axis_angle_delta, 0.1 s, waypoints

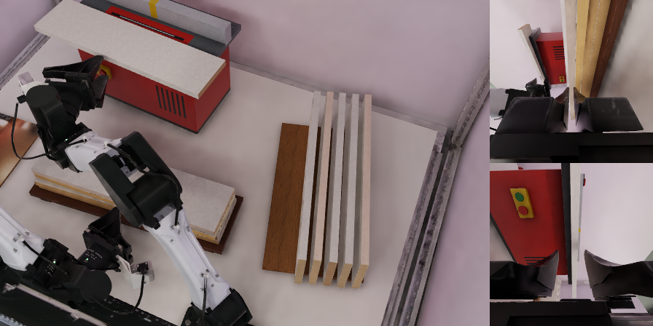R 390 128 232, 98 21 -1, 1 0 100, 50. L 141 -12 88, 96 -22 -14, -14 1 -99, 5. Camera -309 -439 1073, 55 18 -82, 31 -95 0

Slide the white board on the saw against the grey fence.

right position: -0.1 -0.6 1.0; rotation: 0.00 0.08 -1.00 1.2; gripper: 0.7
left position: 0.0 -0.1 0.1; rotation: -0.38 -0.06 -0.92 0.4; gripper: 0.6
